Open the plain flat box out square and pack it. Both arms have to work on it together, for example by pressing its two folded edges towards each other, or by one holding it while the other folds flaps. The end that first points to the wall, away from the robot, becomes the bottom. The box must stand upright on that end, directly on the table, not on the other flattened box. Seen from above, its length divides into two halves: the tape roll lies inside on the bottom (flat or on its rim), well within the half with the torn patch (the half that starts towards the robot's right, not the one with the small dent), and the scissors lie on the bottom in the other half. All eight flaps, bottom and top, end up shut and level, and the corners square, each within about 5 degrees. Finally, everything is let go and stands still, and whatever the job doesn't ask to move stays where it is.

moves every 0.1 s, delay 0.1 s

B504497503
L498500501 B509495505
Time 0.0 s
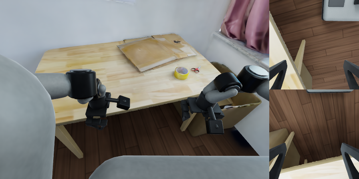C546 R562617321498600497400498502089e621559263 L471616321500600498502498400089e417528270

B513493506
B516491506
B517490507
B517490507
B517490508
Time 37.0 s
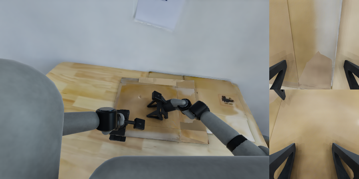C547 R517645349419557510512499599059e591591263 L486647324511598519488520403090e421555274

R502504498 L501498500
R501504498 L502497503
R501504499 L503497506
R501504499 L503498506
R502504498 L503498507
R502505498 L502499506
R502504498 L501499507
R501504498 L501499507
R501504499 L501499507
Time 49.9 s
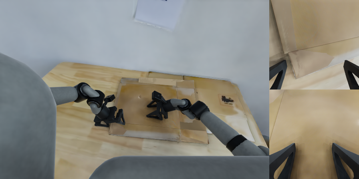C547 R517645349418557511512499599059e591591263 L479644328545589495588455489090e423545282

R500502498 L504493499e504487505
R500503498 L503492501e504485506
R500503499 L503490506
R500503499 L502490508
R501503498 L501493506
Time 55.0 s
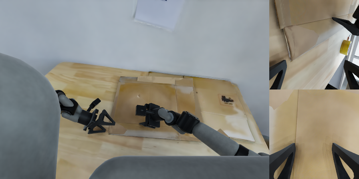C547 R508644338438572530508467594060e595590257 L472638322582557493557418495090e418543275

R510517495497501497500
R510517495497501497500
R510517495497501497500
R510517495497501497500
R510517495497502497500
R510517495497502497500
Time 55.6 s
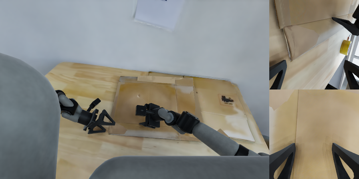C547 R508644338438572530507467594060e595590257 L472638322582557493557418495090e418543275

R510517495497501497500
R510511495497501497500
R509505495497501497500
R508500497496502498500
R507496498496501499500
R507498505491499503500
R506498512488499508500
R506499517488499509500
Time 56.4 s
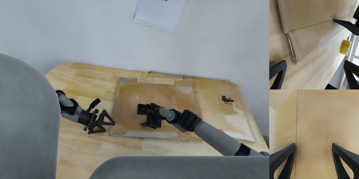C547 R509644338435573520508481598060e595589258 L472638322582557493557418495090e418543275

R506497518491499507500
R505496517494499506500
R504495512498500504500
R503495510498500503500
R502495509497500504500
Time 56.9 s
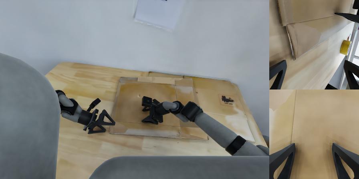C547 R511645342428569511508493599060e592590262 L472638322582557493557418495090e418543275

R504495512497500504500
R502494511498500504500
R502494511498500503500
R502494510497500503500
R502495509498500503500
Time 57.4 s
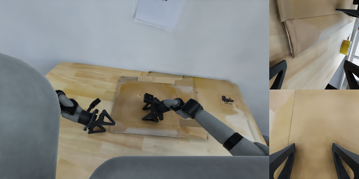C547 R511645345425566506508501600060e591591264 L472638322582557493557418495090e418543275

R502495507
R502496504
R502496504
R502496504
R502496504
